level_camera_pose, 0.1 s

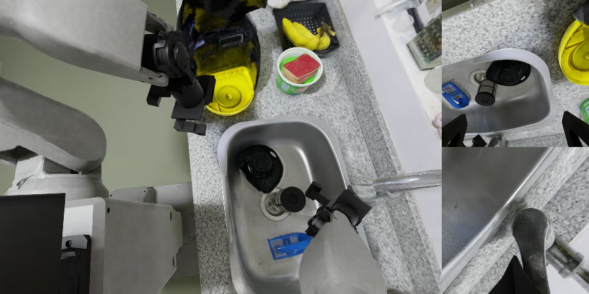R 365 611 20, 69 67 28, 34 -64 69, 0. L -40 486 226, 25 97 -5, 20 0 98, 89. Base. Camera 840, 0 96 29, 100 0 0
R591653255569567528534436569000 L490622307525597495520500598089 B500500500

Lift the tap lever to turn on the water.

R592650258570566529533435568000
